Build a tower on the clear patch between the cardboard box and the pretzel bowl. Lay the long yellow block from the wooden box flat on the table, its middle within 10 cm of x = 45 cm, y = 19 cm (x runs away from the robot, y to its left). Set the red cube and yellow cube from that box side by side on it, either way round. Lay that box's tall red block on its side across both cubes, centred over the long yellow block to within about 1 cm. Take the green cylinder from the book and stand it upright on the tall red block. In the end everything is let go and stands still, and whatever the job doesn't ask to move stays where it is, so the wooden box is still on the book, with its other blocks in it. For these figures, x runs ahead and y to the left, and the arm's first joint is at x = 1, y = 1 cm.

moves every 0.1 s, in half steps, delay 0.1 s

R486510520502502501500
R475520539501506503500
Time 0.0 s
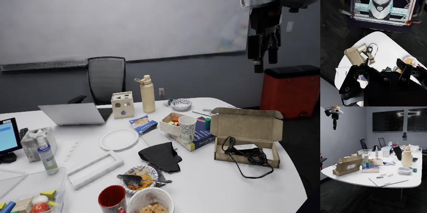C523 R572537388515599497426509433088e643453304

R460530561503508504500
R452538577501512503500
R446538585501512503500
R458526571500510500500
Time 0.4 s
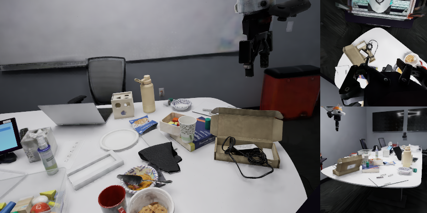C523 R567543396512599498424508435088e638450310

R457526572500510500500
R452526577502512501500
R448528586504512502500
R458524573504510502500
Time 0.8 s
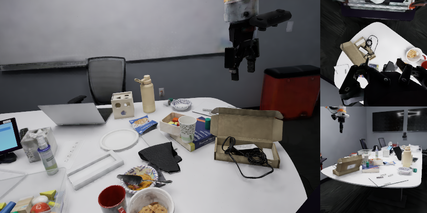C523 R561547403511599497422507438088e631448318

R457526577504510502500
R455530580504512500500
R452532588504512500500
R459526576504510500500
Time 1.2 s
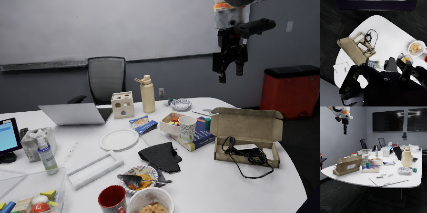C523 R555552412509600498419506442088e624447327

R459530578504510500500
R454532582504510502500
R451534590505512503500
R459528576504510500500
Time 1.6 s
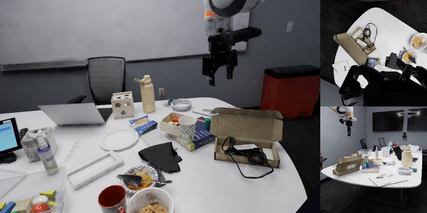C523 R549557421508600498416505445088e617447337

R459530578504510500500
R455532580504510500500
R451536590505512503500
R459530576504510502500
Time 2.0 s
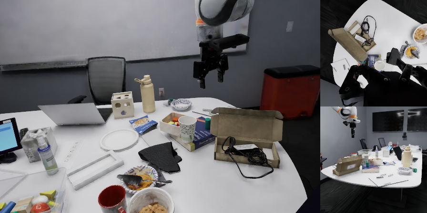C523 R543562430506600499414505449088e611449346

R460532580504510502500
R456534583506510501500
R450538591506512501500
R459530576506510501500
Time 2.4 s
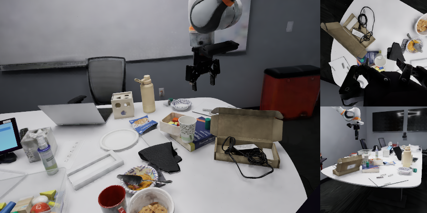C523 R537567439505600500412504453088e605453355

R458534580504510502500
R456536583505510503500
R451538590505512503500
R459532576506510501500
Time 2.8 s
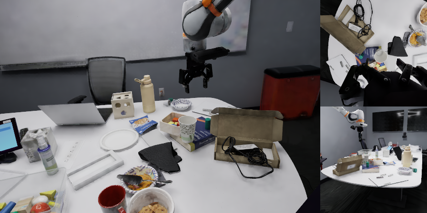C523 R532573447503600500410503457088e599458363

R458536580506510501500
R454538582506510501500
R449540589506510501500
R457532577506508501500
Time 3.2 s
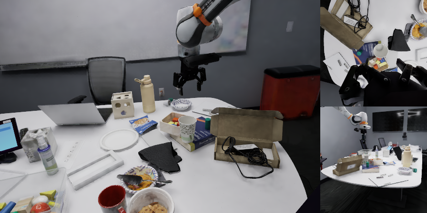C523 R526578456502600501408502461088e594464371

R456536579506510501500
R452538581506510501500
R447542588508512502500
R456534574506510501500
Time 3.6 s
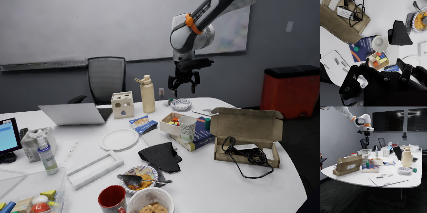C523 R520584465500600502406501465088e590472378

R457534572506508501500
R458532569506508501500
R460528565504508500500
R465524559504508500500
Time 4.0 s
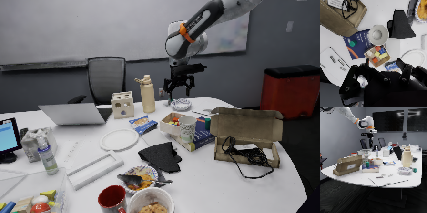C523 R515590474498600504405499468088e586480384

R470520550504508497500
R478512536502506496500
R481506531502506496500
R485502526
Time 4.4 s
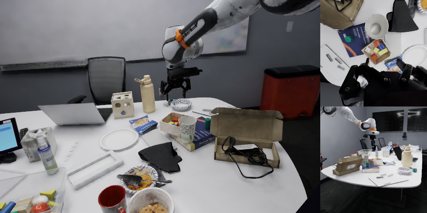C523 R511594480497600505404499470088e583487388

R488502525
R489504523
R490504522
R490506522502504496500
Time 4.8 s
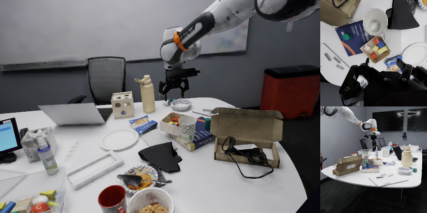C523 R509595482497600506404499471088e582491389

R493502519
R496498513
R498496510
R500494509
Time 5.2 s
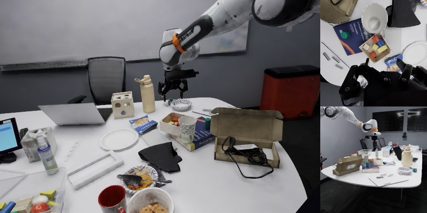C523 R508597484496600506404498472088e581494390

R501492507
R502492505
R500494504
hold
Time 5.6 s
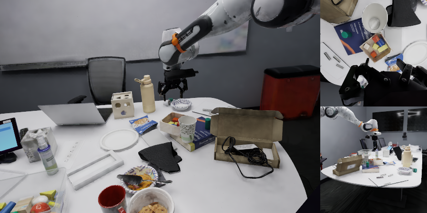C523 R508596484498600506404499472088e580494390

hold
hold
hold
hold
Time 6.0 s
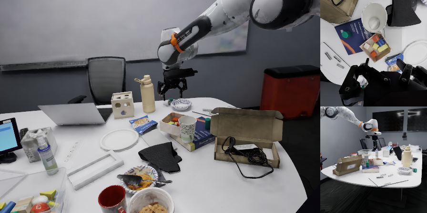C523 R508596485498600507404500473088e580495390

hold
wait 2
R493518497501486503500
R485536495501470503500
R476554491503456504500
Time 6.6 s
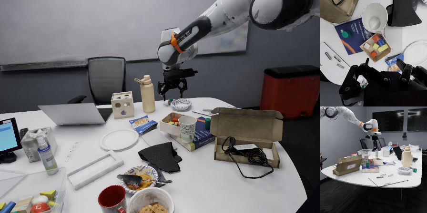C523 R508597484499600506405501469088e579496390

R466566493505446504500
R463572494506442507500
R462572495506440510500
R463572502506440510500
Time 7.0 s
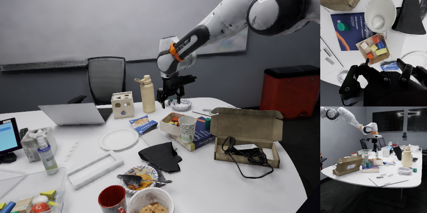C523 R505606482498600507414502449088e578500391

R464570505506440510500
R466568510505450509500
R467566513504460511500
R473546516504474511500
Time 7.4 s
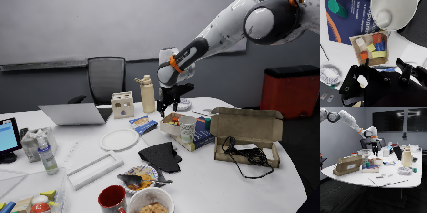C523 R501617481495600507430502429088e578506393

R477542516502484510500
R482538516503490508500
R482534514503492508500
R483532512503492508500
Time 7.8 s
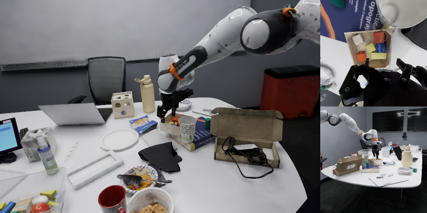C523 R500624482494600507434501425088e577512395

R484528510503494508500
R484524510503494508500
R484520510503494508500
R484518510503494508500
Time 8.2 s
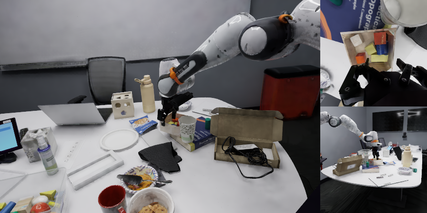C523 R500628482494600506435501424088e576516395

R487512505503494508500
R489506499503494508500
R489502499503494508500
R492498498503494508500
